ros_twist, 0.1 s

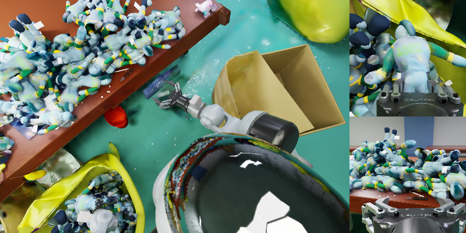R 422 -196 434, 95 16 -25, 16 -99 -1, 101. L 294 445 113, 40 26 -88, 54 -84 0, 51. Camera 99 20 1233, 20 -21 -96, -71 -70 0

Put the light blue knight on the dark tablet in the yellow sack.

right_twist: {linear: {x: 0.000, y: 0.000, z: 0.000}, angular: {x: 0.00, y: 0.00, z: 0.00}}
right_gripper: {position: 0.101}
left_twist: {linear: {x: -0.006, y: -0.005, z: -0.005}, angular: {x: 0.00, y: 0.00, z: 0.00}}
left_gripper: {position: 0.028}
